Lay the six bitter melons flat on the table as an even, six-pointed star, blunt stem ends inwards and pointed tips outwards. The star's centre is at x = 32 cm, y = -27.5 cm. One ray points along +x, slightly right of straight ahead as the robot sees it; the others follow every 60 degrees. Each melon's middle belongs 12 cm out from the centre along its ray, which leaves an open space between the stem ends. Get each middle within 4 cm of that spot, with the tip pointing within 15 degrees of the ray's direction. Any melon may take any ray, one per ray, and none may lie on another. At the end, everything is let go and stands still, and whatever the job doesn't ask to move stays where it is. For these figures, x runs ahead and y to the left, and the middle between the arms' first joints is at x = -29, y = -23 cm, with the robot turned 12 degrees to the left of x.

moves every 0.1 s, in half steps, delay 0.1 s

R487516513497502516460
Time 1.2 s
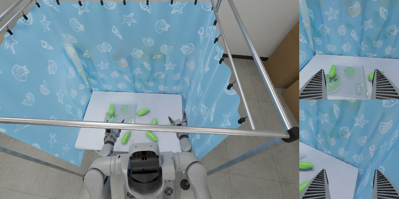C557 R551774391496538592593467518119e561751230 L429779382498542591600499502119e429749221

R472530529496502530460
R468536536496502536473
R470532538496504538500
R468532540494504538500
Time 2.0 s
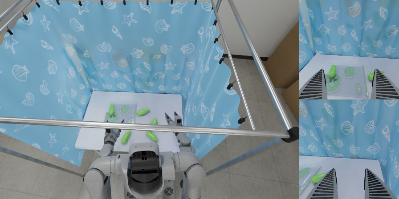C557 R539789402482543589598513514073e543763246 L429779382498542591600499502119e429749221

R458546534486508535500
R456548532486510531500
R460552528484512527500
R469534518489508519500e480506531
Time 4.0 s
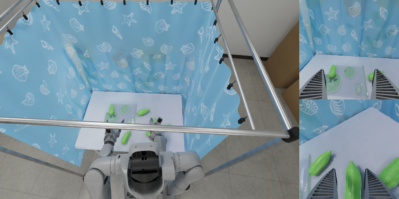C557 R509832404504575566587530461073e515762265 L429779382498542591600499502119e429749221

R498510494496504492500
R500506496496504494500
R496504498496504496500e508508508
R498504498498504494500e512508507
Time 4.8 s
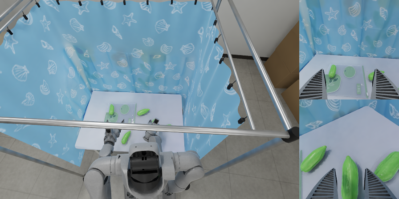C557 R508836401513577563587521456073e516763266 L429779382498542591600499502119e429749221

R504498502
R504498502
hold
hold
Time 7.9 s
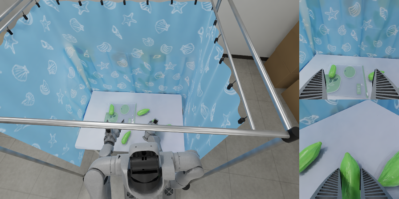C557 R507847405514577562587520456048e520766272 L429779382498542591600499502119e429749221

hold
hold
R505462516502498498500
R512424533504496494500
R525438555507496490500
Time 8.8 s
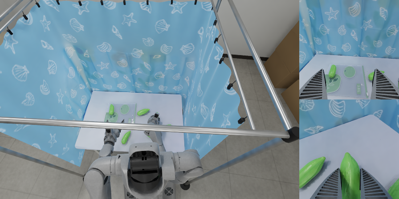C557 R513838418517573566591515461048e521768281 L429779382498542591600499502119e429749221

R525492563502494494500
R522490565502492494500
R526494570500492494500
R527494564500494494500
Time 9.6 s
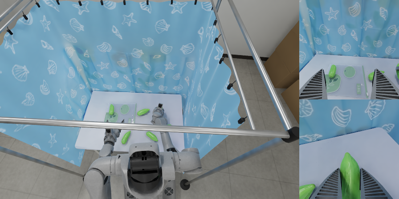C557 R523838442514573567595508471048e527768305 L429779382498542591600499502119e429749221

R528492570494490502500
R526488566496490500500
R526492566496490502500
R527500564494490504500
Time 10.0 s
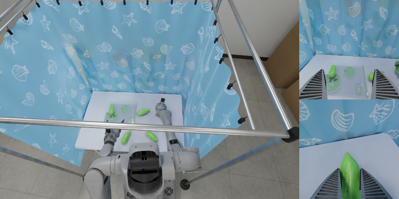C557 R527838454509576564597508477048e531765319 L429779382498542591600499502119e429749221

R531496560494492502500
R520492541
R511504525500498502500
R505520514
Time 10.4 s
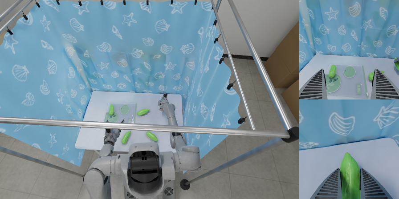C557 R531839463504579562598509482048e535761330 L429779382498542591600499502119e429749221

R507520512500498500500
R505514512
R505510512
R505508510500500500500
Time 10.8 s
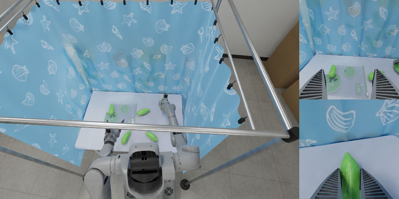C557 R531844464503579561598509483048e537759332 L429779382498542591600499502119e429749221

R505506510
R505502510
R503502510
R503504510
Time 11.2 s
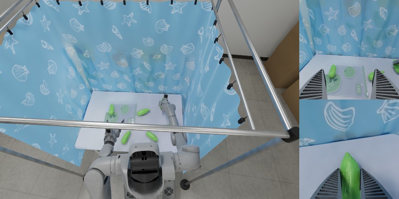C557 R532846465503580560598510483048e537758334 L429779382498542591600499502119e429749221

R504500508502498500524
R504498506502498500524
R504498504502500500515
R502498504
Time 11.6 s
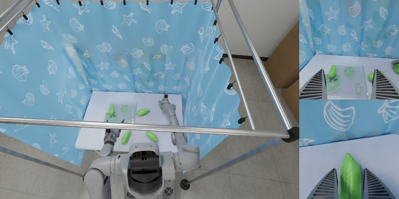C557 R532847466502579561598510484069e537758334 L429779382498542591600499502119e429749221

hold
hold
hold
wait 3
R503472490 L491516518498500502460
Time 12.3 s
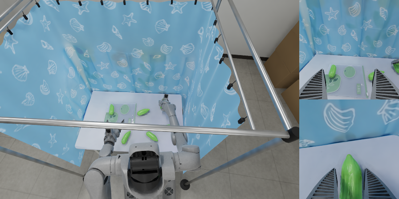C557 R532846466502579561598510484071e537758334 L429779382498542591600499502119e429749222

R505444482 L484532533496500506460
R509432476 L480540543494498508470
R505462482 L484522529496498506494
R503464476502502500500 L486520529498500506500
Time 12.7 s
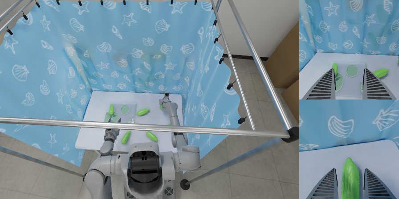C557 R533836464502579562598510484071e538761331 L426785387497545589600502503070e427756229

R510450464504504500500 L480534537496500508500
R512442459504504502500 L476540543494498508500
R508470472 L484522527496498504500
R510474466504506502500 L486522527496500504500
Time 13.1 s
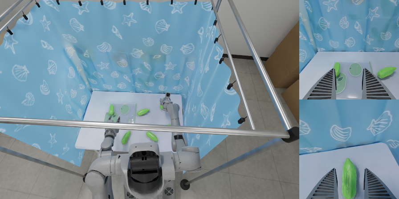C557 R535827458502577564598512483071e537764324 L423791394494548588600506503068e424762238

R515462451508508502500 L482534535494498508500
R517458441510508505500 L476538543491498510500
R512480461504504502500 L486520529496500506500
R514482459506506502500 L484520529496500506500
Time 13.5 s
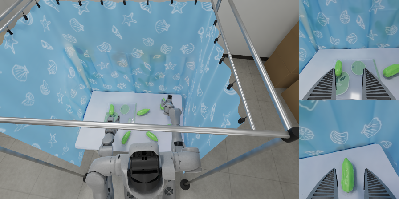C557 R537819451503573568597515480071e536768314 L420798400492551585599510504068e421766248

R519466449510508503500 L480534537494498506500
R523460439510510505500 L476538543492498508500
R514478461506506502500 L484520527496498506500
R514480461506506502500e505510454 L484520529496498506500
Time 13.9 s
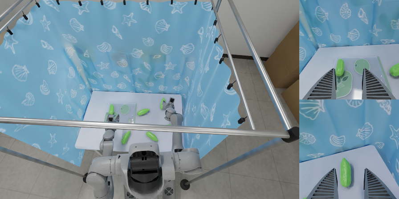C557 R540812442505568573595518477071e536771303 L417804407489555583599514504068e419769257

R519464451510508503500 L480534537492498508500
R525458441510508503500 L476538543490498507500
R514478461506504502500 L482520527494500506500
R518478461506506502500 L482520527494500506500
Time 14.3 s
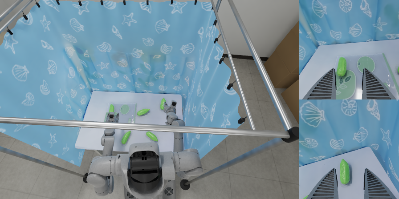C557 R542805433506564577594522475071e536773292 L414810413487559580598518504068e417771267

R521464451510508505500 L480532535492498508500
R523458441512510505500 L478536543490498507500
R514478463506506502500 L484520529494500506500
R512478463506504502500 L482520529494500506500
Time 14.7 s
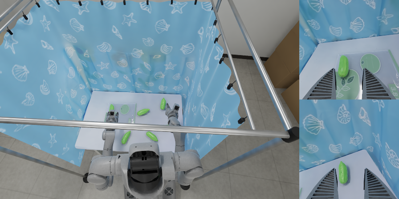C557 R546798425509558581592526472071e537773280 L411816419484563576598522503068e415771276

R517462453510506505500 L480532535492498508500
R519456443512508505500 L476536543489498509500
R514476463506504502500 L482520529494498506500
R512478463506504502500 L480518529494498506500
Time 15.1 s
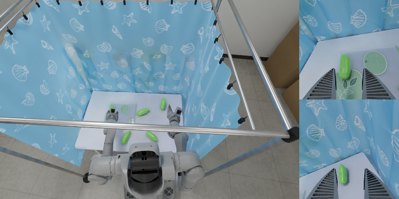C557 R549791416510553584591530470071e537771268 L408823426481566573597526502068e414771286

R517464453510506503500e500478428 L478532535490498507500
R519458441512506503500 L474536543487498509500
R512476461506504502500 L480516529494498506500
R512478463506504502500 L480518527494498504500
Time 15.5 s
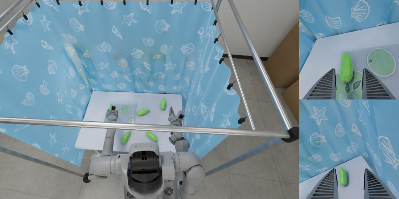C557 R552784408512548587589533469071e538767255 L405829432478570568595530501068e413769296

R517462453510506505500 L476534531492498506500
R519460447510506505500 L476534537492498508500
R512476463506504502500 L482516529496500506500
R510482468506502500500 L493500518
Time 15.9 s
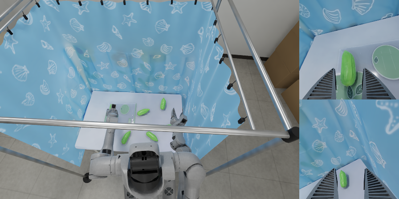C557 R555778400514543589587538468071e540760243 L401836437475573563594533500068e413767304

R510478470506502500500 L496494508
R510482470504504502500 L500496504
R507484476504502502500 L500496504e510504501
R507486482504502500500e516476471 L500496504e512504501
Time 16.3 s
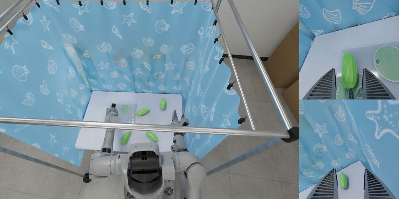C557 R556774394515539591586540468071e541754234 L400836438474573563594534500068e412766306

R507488484 L504500502
R507492486502502500500
R511494489
R505494490
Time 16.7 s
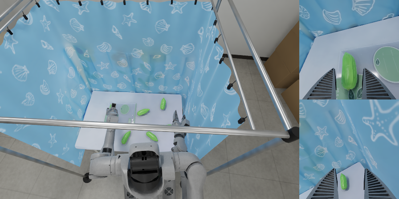C557 R557772392516538591586541468071e543751230 L401836439474573563594534500068e414767306

R504490492502502500500
R504490492
R502492494e515490489
R500496496e514494493
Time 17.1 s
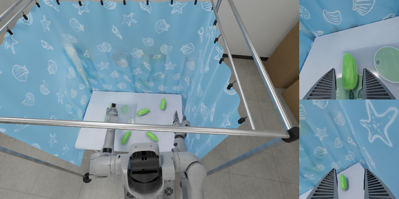C557 R558771390517537591585541468071e544749228 L400835439474573563594534500068e414767306

R504500498
R506500498
R506502498
R506502498
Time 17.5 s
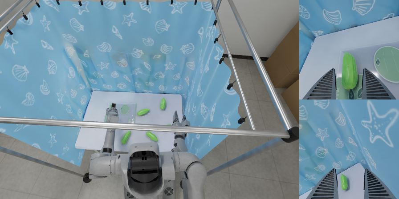C557 R557770390516536592586541468071e545748227 L400836439474573563594534500068e414767306

hold
hold
hold
hold
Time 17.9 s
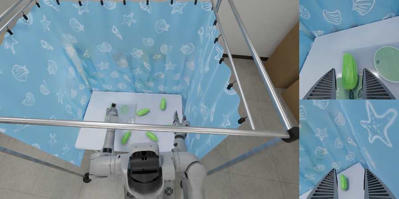C557 R558770390517537591585541468071e545748227 L400836439474573563594534500068e414767306

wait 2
L496516504
L492530508
L489530509
L495514510
L498510508
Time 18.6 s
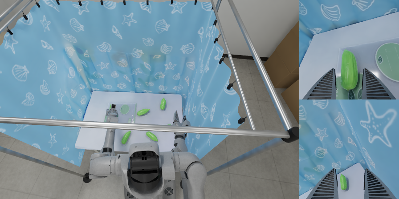C557 R558770390517537591585541468071e545748227 L399841439474573563594534499068e414767307

L497512510
L496512508
L498508508
L498506508
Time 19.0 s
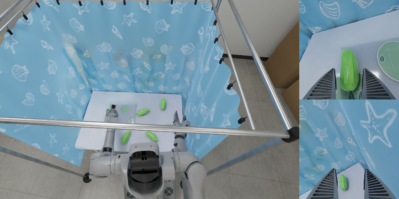C557 R558770390517537591585541468071e545748227 L398844440474573563594534499068e414767307

L498506508
L498506508
L500502506
L500500506500498500495
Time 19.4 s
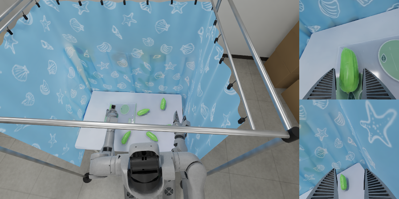C557 R558770390517537591585541468071e545748227 L397846441474573563594534499068e414766308

L500500506500498498495
L502500504502500498491
L504498504502500498491
L504500500500500500491
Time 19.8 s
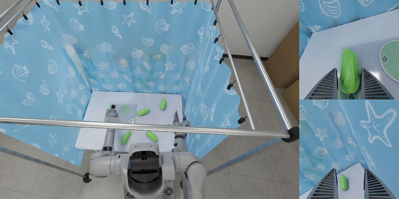C557 R558770390517537591585541468071e545748227 L397846441474573563594534500057e414766308

L502498502500500500491
L502498502500500500491
L502500500500500500491
L502500500500500500491
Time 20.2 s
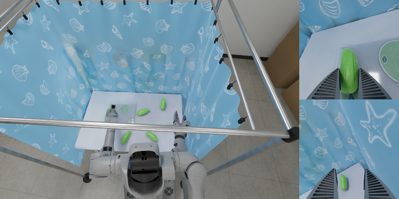C557 R558770390517537591585541468071e545748227 L397846441474573563594534500045e414766308

L500500500500500500495
L504454500500502500495
L506406500500502500495
L528418500498506500505
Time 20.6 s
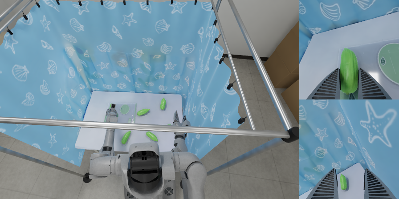C557 R558770390517537591585541468071e545748227 L398840441474573563594533499045e413766308

L548448499498512502500
L548466499498512502500
L548482499500514502500
L560494499500516502500
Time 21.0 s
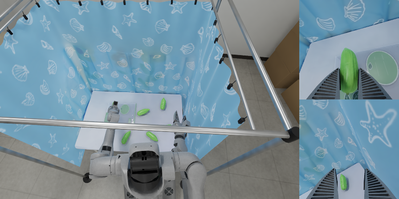C557 R558770390517537591585541468071e545748227 L408830441480574564594533491045e412765310

L552500497498512502500
L552500497498512502500
L560498499498516502500
L552498501500514502500
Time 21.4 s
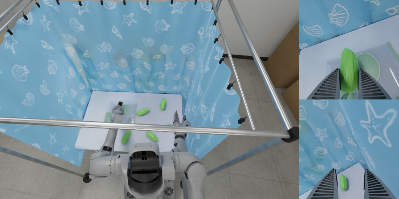C557 R558770390517537591585541468071e545748227 L421831441486575565592534481045e412765310

L550496501500512502500e510502503
L562498501500516502500
L560498501500514500500
L554494503502514500500
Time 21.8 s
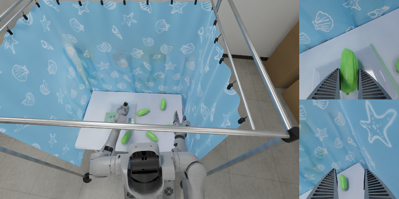C557 R558770390517537591585541468071e545748227 L434831440492576565589534471045e413765311

L562494503502516502500
L554494505500514502500
L554492507502514500500
L560496503502516502500e516502509
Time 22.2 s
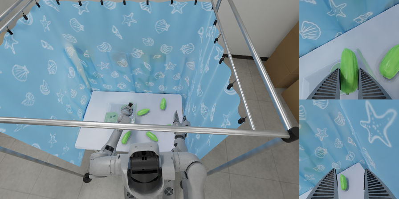C557 R558770390517537591585541468071e545748227 L446831440499576565586534462045e415764313

L556498503500514502500e518502507
L562498503500514500500
L568496504502516500500
L558496503502514500500
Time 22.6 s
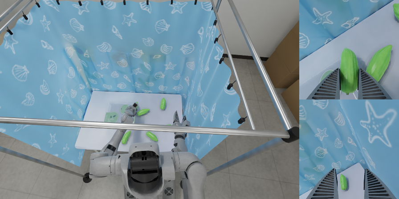C557 R558770390517537591585541468071e545748227 L459832439505576565581535453045e417764315

L558496505502514500500
L566496506502516500500
L558494505502514500500
L558494505502514500500
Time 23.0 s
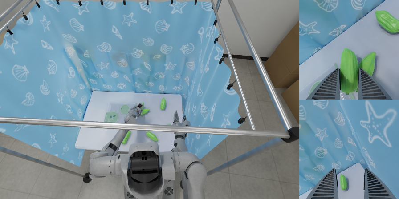C557 R558770390517537591585541468071e545748227 L471832439512576564576535444045e419763318

L570496504502516500500
L562496505502514500500
L560494505504514500500
L568496504504518500500e521498511
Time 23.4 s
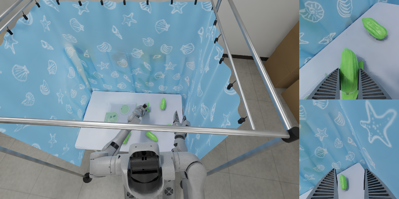C557 R558770390517537591585541468071e545748227 L484832439518576563569535437045e422762322

L560496503502516500500
L564496502502514500500
L570494504504516500500
L562494505504514500500
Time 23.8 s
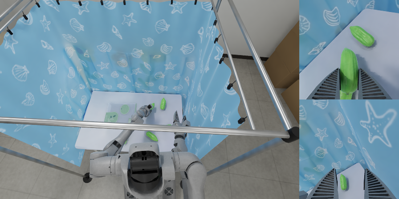C557 R558770390517537591585541468071e545748227 L497832438525575561562536430045e425761324

L560494505504514500500
L570496504502518500500
L562494503502516498500
L562492503504514498500
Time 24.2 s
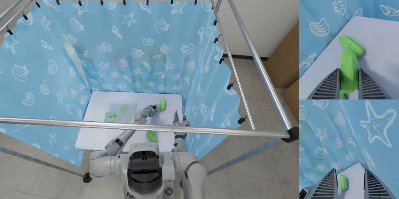C557 R558770390517537591585541468071e545748227 L509833439531574559554537425045e429759328

L574498500504516498500
L566496502502516498500
L564494502502516498500
L572496500504516498500
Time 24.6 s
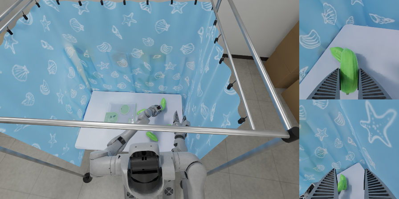C557 R558770390517537591585541468071e545748227 L521833438538573557546538420045e433757332

L566496500504514498500
L566494502504514498500
L574496502504518498500
L566494502504516496500
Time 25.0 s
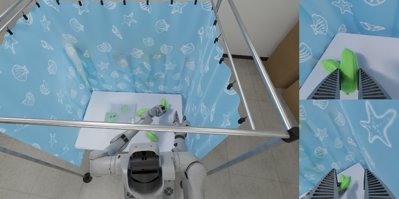C557 R558770390517537591585541468071e545748227 L534833438544572554538540416045e439754335

L560508501502514496500
L558524499502512498500
L554522499504512498500
L534522500502508498500
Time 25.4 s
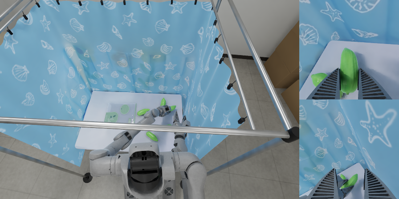C557 R558770390517537591585541468071e545748227 L545837438549570551530541414045e445750339

L516524501
L508522500
L510518499
L508514500
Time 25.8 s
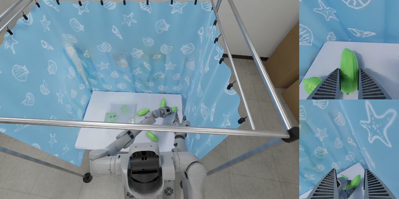C557 R558770390517537591585541468071e545748227 L548843438550570550529541414045e450747340

L508510500
L508508500
L508504498
L508504498
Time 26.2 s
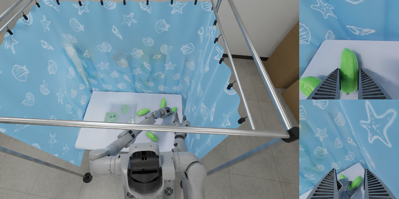C557 R558770390517537591585541468071e545748227 L548845438550570550529541413045e452745341

L506506500
L506504500502502498524
L508500500502502498524
L506500498500500500514
